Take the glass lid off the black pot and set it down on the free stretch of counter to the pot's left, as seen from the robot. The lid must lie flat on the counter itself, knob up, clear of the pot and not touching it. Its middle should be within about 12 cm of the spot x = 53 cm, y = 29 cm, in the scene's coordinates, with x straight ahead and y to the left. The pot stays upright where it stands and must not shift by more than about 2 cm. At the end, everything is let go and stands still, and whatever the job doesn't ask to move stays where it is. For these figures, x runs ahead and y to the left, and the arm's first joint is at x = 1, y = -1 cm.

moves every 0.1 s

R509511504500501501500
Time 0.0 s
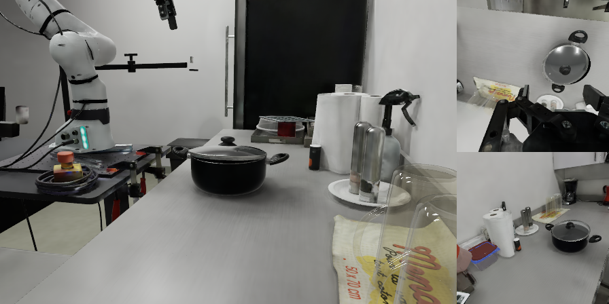C514 R463475511522595480510518598088e337420569

R518522508501502503500
R527532511501502504500
R533538514502503505500
R535540514502503505500
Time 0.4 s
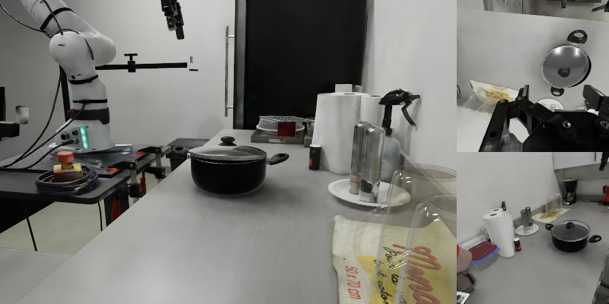C514 R468483514517596480510519598088e343416567

R535539514503504504500
R534539514503504504500
R534539514503504504500
R534537514503504504500
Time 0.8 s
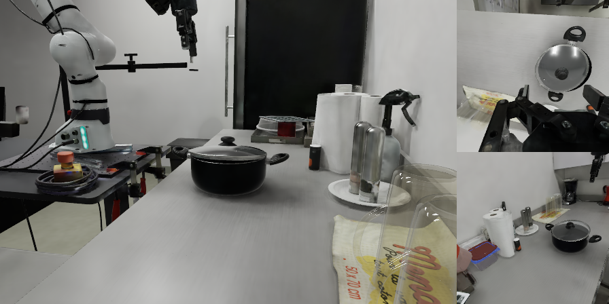C514 R476495518512597481512518598088e355410564

R534537514503504504500
R535537513503504504500
R535536512503504504500
R535538511503504504500
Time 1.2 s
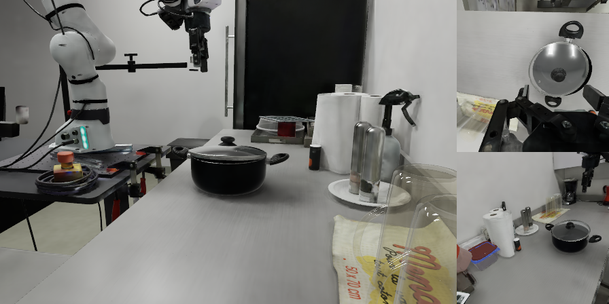C514 R483507521507598482514517598088e368407561

R534539511503504505500
R534540511503504505500
R533541510503504505500
R532542509503504504500
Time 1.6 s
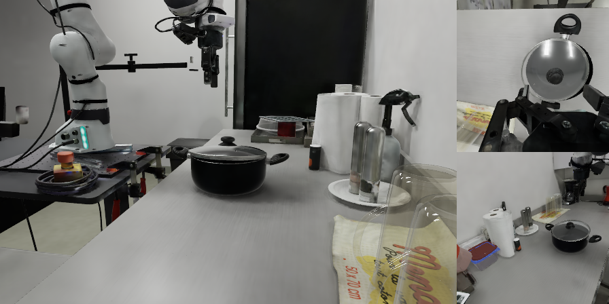C514 R490519524501599484515516598088e383405557

R531542508503504504500
R528544507502504503500
R526545505501503503500
R524543504501503502500
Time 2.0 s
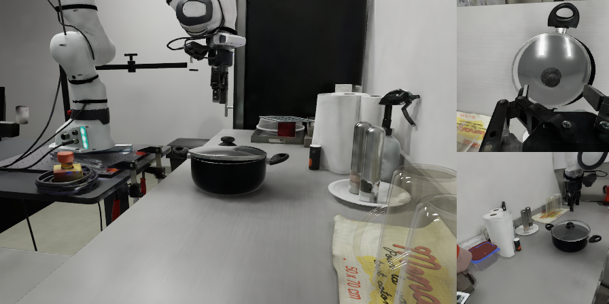C514 R496532526497599486518514597088e397407554

R520531502
R516526500
R513521498
R511519498
